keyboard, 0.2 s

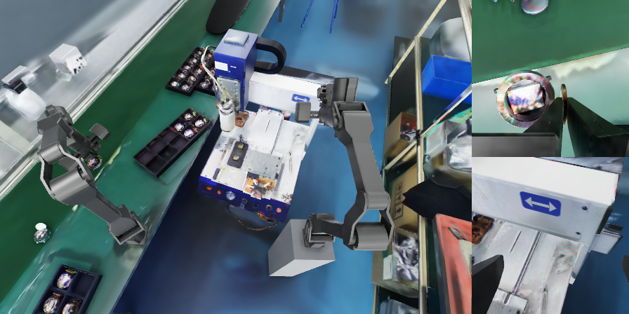R 275 592 534, 2 65 76, 100 0 -2, 86. L -537 768 470, -7 98 21, 55 -14 83, 1. Camera 875, 0 86 51, 100 0 0

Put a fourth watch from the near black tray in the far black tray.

L> a20 s54 q2 x1
